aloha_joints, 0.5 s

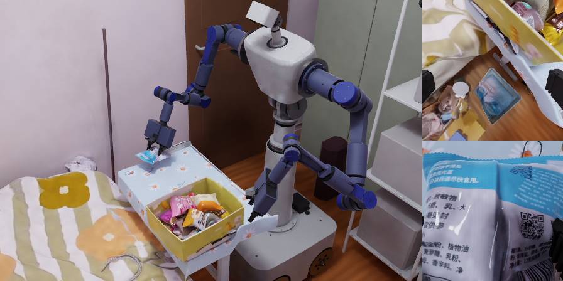R joints -63 77 78 -115 15 91 2, 522 -258 84, 48 13 -87, 27 -96 1, 63. L joints 34 57 -64 -110 -53 100 -1, 471 413 213, 32 -27 -91, -64 -76 0, 82. Camera 1245 1294 1315, -46 -68 -56, -83 56 0
[0.598, 0.995, -1.115, -1.923, -0.921, 1.751, -0.011, 1.00, -1.104, 1.348, 1.354, -1.999, 0.258, 1.582, 0.040, 0.77]

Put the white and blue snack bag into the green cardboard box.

[0.593, 1.000, -1.109, -1.922, -0.920, 1.754, -0.013, 1.00, -1.043, 1.399, 1.324, -2.014, 0.226, 1.652, 0.063, 0.74]
